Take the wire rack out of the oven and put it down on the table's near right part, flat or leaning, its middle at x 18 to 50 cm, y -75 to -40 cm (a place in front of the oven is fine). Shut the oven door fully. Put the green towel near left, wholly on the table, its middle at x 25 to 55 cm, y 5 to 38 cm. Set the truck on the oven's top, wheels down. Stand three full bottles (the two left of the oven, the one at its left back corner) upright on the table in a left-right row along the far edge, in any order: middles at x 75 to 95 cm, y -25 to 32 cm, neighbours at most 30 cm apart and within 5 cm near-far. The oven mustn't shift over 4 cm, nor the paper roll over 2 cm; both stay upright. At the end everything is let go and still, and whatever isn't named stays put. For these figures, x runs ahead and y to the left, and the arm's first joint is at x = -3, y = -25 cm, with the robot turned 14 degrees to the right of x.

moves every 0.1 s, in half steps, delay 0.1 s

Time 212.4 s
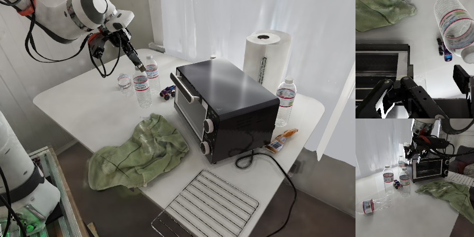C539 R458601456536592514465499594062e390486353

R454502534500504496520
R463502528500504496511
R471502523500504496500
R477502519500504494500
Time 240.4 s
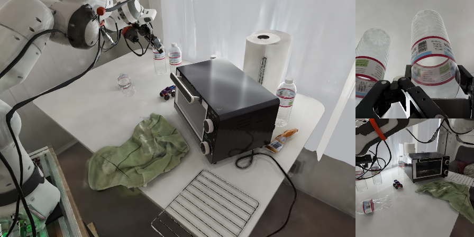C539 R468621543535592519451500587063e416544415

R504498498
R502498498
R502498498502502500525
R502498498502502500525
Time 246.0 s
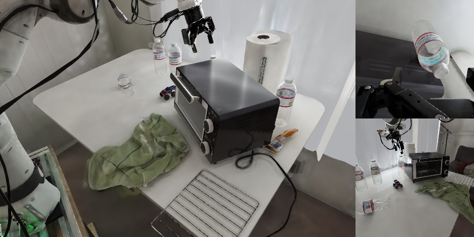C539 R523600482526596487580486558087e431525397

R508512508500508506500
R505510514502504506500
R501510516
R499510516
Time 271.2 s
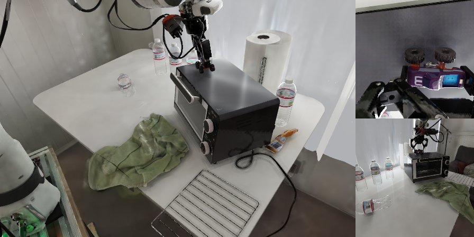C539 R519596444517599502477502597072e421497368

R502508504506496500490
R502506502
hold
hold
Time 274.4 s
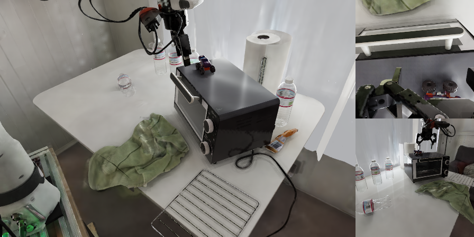C539 R498590431510600500476502597088e404488357

R434540463
R432540461506500502500
R428542460
R422548456506500502500
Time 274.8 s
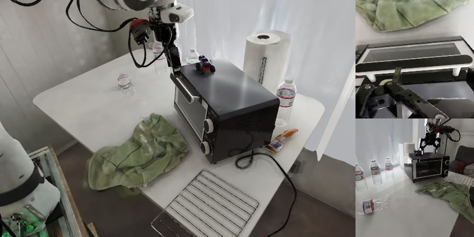C539 R490596426508600499476502597088e400487355

R434538463
R434540461506500502500
R432540459
R426546454506500502500
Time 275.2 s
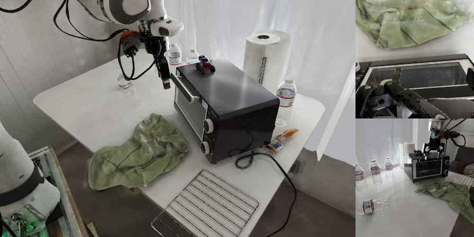C539 R480604420504600499476502597088e396486352

R438538461
R436538459506500500500
R434540457506500500500
R428546454506500500500
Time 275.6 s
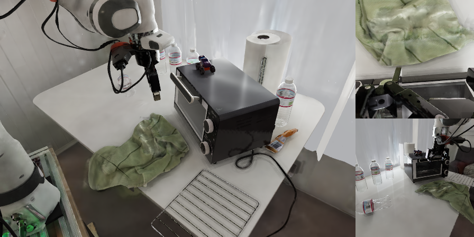C539 R472611415502600498475502597088e392485349

R440538461
R444540463506500500500
R450540468
R454540470
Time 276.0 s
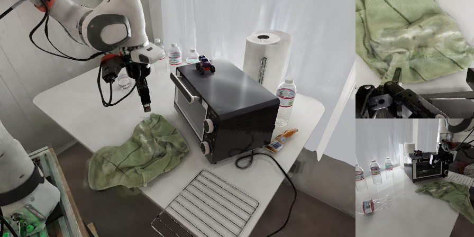C539 R464617410500600498475502597088e390485348

R459538474506502500500
R465532478
R475518483506502498500
R485516489506500496500
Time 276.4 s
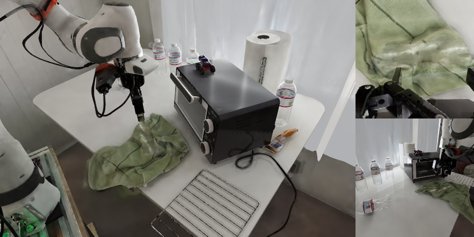C539 R459623406498600497475502597088e389485347

R490516493506500496500
R492518494506500496500
R494522496506502496500
R494524496506502498500
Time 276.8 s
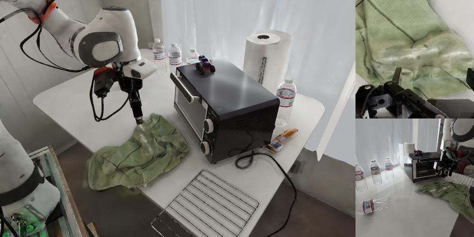C539 R458625406499600498475502597088e390485347

R496526496
R496526498
R498520500
R498516500
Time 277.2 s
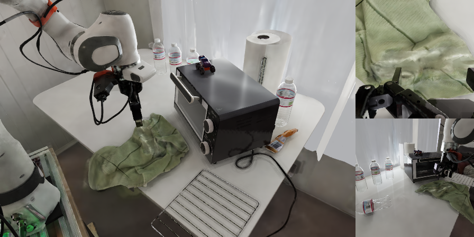C539 R457627405499600498475502597088e391485348

R498512500
R498508500
R498508500
R498508500
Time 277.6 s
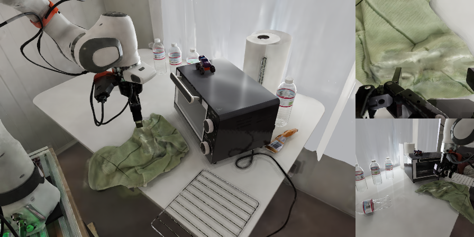C539 R457628405499600498475501597088e391485348

R498508498
R498506498
hold
hold
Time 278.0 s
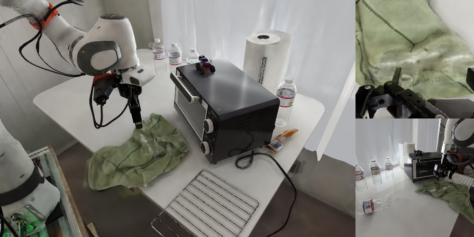C539 R457629405499600500476500597088e391485348

hold
hold
R502516500500500500465
R502534502500500500465
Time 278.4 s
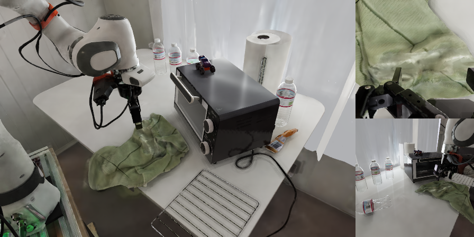C539 R457629406500600500476499597085e392485349

R502554502498500500467
R502564500498500500477
R504554500498500500487
R506548500
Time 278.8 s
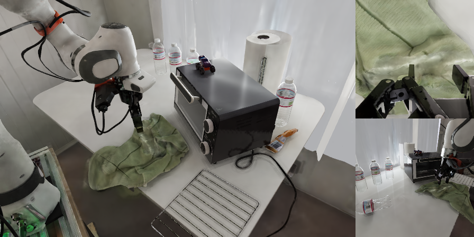C539 R457635406500600501476499597054e396486352

R508540500
R508528500
R508524500
R510522500
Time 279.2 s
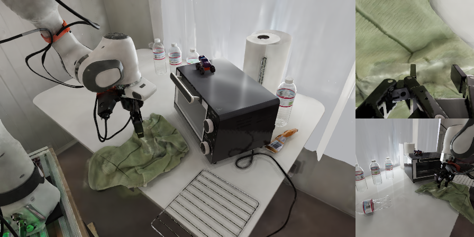C539 R456641406499600501475498597052e402487356

R510520500
R510522500
R510522502
R510522502
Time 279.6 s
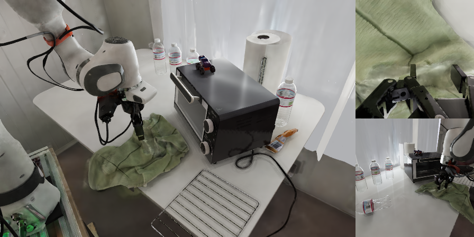C539 R456644406499600501474498597052e404488358

R510518502
R510512502
R508508502
R508506502
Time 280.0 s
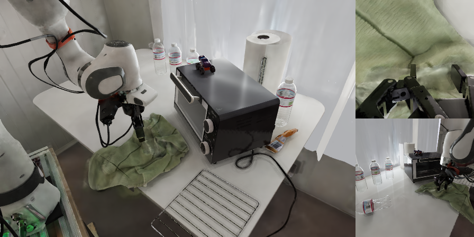C539 R456645406500600501474499597052e406489359

R508506502
R508504502
R506504502
R502504502
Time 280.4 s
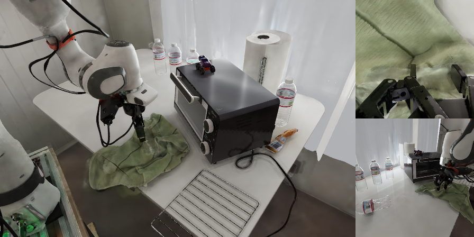C539 R457646406500600501475499597052e407489359

hold
hold
hold
R496502500
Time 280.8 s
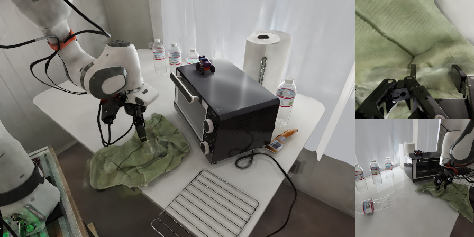C539 R458646406500600500476500597052e407489360

R496502500498500502460
R496502500498500502460
R496502500498500502460
R490504498498500502460
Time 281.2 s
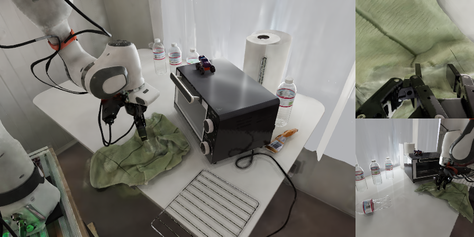C539 R459646406501600501476500597035e407489360

R486506499498500502470
R484506497498498504480
R484506495498498504490
R484506495498498504491
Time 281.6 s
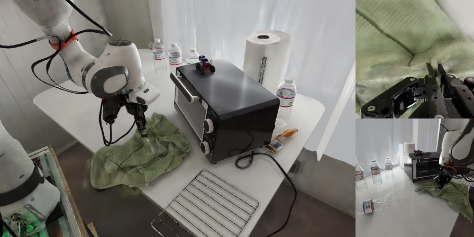C539 R459646406501600501477500597010e407489360

R486504497498498502491
R486504497498498502491
R486504497
R486504497
R486504497
R486504497
R486504497
R486504497
R486504497
R486504497
R486478497
R484450497498500502491
R478406507498506502491
R473362515500514502491
R467328530502522500491
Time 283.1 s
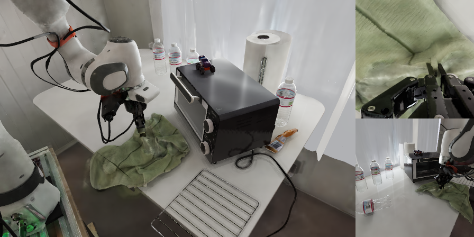C539 R458642406499600499478501597010e404488357

R469356528504518498491
R462352532506520496491
R446364545504530498491
R433364561504540500491
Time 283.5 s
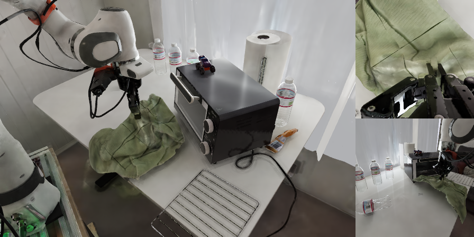C539 R456624410500600498488502599010e389485348

R424390576506544500491
R420418580506546500491
R427446568504540500491
R429466566504538502491
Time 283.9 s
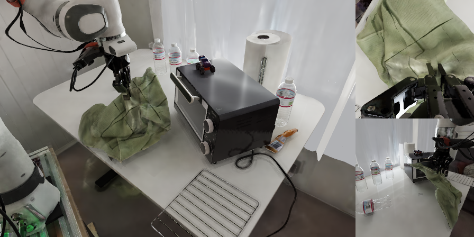C539 R447611420501600499509501600010e380485343

R429474570504540504491
R435478563504536504491
R433480571502538504491
R430484576502540504491
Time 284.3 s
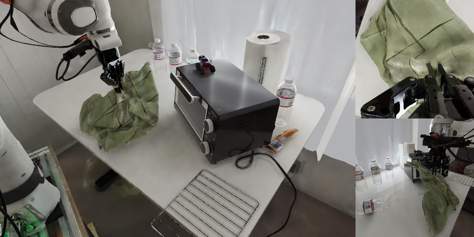C539 R439609429502600499528500596010e378485344

R435484571502536506491
R432486575502538506491
R430484578502540506491
R433484571502536506491
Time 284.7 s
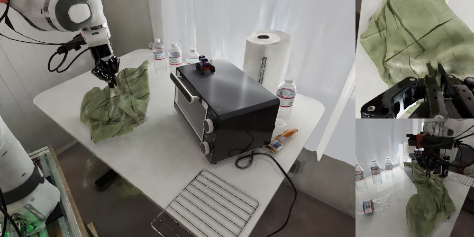C539 R431609439503600499546500589010e379485348

R430484574502538506491
R430484576502540506491
R435484569502536506491
R433484571500536504491
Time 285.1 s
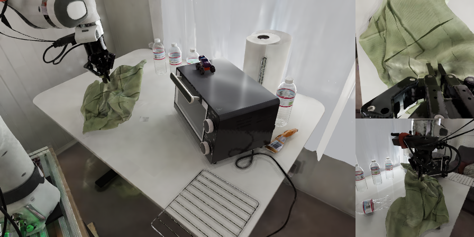C539 R423609449502600500562499578010e382485352

R434486573500538504491
R439486567500534502491
R437486571498536502491
R436488573498538502491
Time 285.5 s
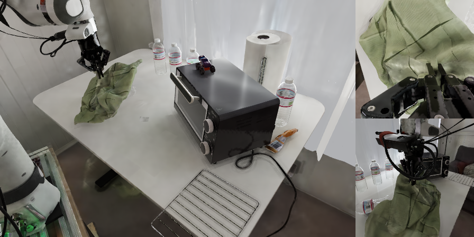C539 R413609460501600501577499564010e386486358

R441488567498534502491
R441506567498536502491
R445522565498538502491
R451528557498534502491
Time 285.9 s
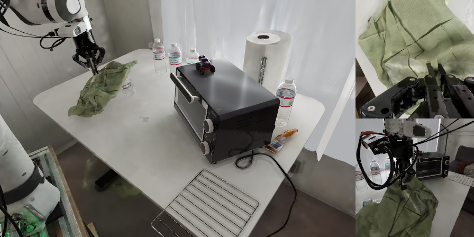C539 R407610468501600501587499550010e390488363

R456548548500530502491
R466564542502528502491
R470578540502526502491
R476562531502520502491
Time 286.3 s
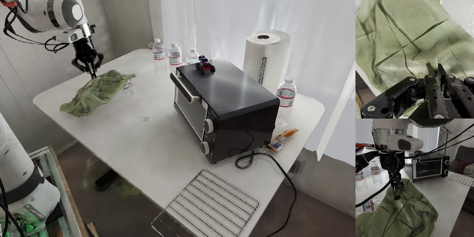C539 R402618473501600499594500535010e397491372

R479564529502518502491
R483562529504516500491
R481552527504516500491
R481546523504512500491
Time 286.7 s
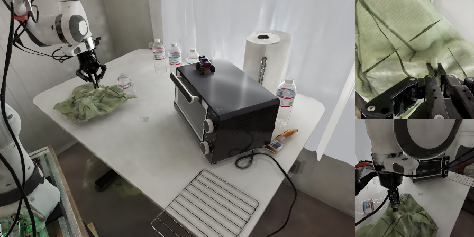C539 R401632474500600498596500527010e397495381

R483536523506508500491
R487528521506506502491
R491518518506506502491
R491510518506504502491e471508515
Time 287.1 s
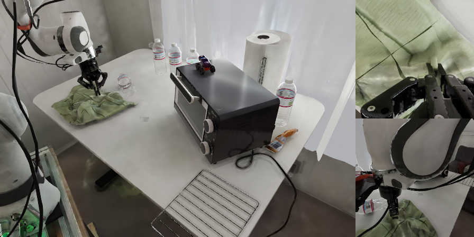C539 R400640475501600498597500525010e394498387

R491506518506504502491e467504512
R487502519506502502491
R485500519506498504491
R489500519506496504491
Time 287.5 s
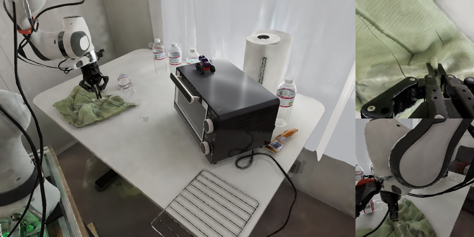C539 R400644475502600498598499521010e391500390

R493502518506496504491e468504508
R493498516504496504491e464504508
R491496516504496502491
R489494517504496502491
